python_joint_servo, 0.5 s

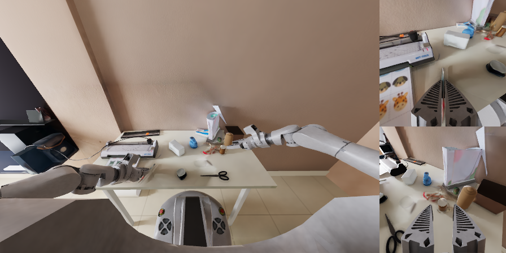R joints -76 -71 -15 -103 51 -35 29, 345 -281 118, 58 48 -66, 65 -76 1, 68. L joints 128 78 -12 -124 -72 25 11, 208 286 26, 63 -26 -73, -38 -92 0, 6. Base. Camera -236 22 614, 86 -1 -51, -1 -100 0
right.servo_j([-1.334, -1.237, -0.258, -1.791, 0.885, -0.615, 0.510])
right.gripper.move(0.068)
left.servo_j([2.240, 1.367, -0.215, -2.158, -1.257, 0.439, 0.191])
left.gripper.move(0.006)
base.move(0.000, 0.000, 0.000)

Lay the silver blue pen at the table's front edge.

right.servo_j([-1.352, -1.214, -0.234, -1.789, 0.863, -0.631, 0.524])
left.servo_j([2.206, 1.329, -0.177, -2.147, -1.216, 0.447, 0.175])
left.gripper.move(0.000)
